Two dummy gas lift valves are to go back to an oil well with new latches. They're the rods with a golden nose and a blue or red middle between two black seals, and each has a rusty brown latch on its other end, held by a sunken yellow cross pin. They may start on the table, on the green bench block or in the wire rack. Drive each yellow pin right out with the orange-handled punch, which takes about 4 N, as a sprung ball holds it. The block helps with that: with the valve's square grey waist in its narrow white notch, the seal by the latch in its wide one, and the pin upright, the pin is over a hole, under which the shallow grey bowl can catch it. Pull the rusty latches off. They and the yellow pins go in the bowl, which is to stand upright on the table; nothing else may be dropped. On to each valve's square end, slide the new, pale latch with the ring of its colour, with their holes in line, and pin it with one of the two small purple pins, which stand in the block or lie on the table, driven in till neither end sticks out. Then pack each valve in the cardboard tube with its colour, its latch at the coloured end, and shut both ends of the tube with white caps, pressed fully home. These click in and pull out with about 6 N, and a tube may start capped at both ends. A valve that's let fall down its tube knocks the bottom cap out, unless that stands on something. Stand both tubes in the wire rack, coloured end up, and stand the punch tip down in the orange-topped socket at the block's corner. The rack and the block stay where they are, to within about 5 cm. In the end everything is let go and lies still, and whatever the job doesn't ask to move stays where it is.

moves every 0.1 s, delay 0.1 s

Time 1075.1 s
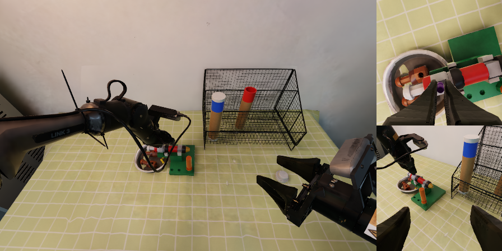C547 R539582294442536573579503561069 L471617337510595531594501465007

L500503499
L500503499
hold
hold
hold
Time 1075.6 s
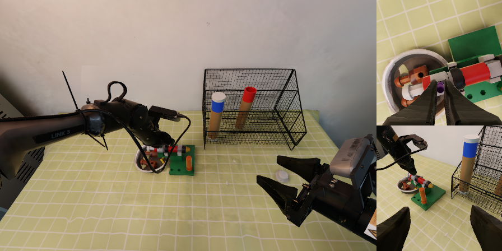C547 R539582294442536573579503561069 L471617337511595531594501465007

hold
hold
L501500500500499500516
L501500500500499500516
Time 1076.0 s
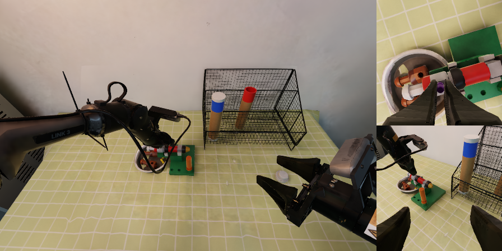C547 R539582294442536573579503561069 L471618337510594531594501465008

L500492499500499500516
L499484499500500500505
L499484498499506500500
L500485498499511501500
